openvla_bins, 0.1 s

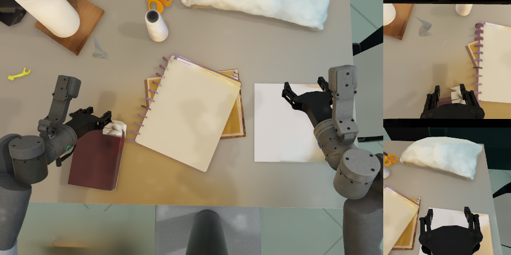R 262 -100 703, -9 -72 69, 99 -15 -3, 72. L -245 -39 800, 26 -40 88, 96 21 -19, 47. Camera 861, -5 -9 -99

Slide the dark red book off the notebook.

128 128 128 128 128 128 255 128 128 137 128 128 128 163
